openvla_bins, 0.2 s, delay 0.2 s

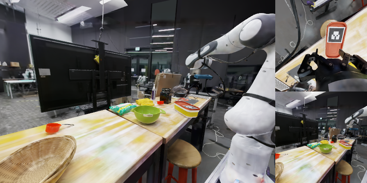R 489 26 893, -3 98 18, -98 0 -17, 88. Camera 341, 3 -98 -17

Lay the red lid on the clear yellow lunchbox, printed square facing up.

done
